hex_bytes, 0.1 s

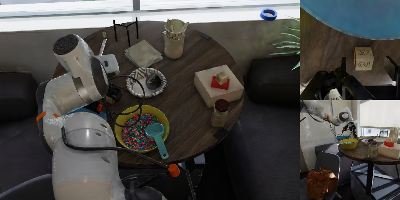R -153 745 626, 17 94 29, -88 1 48, 65. Camera 779, -1 78 63, 100 1 0

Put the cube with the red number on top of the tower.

8008018067FD80A7F844B
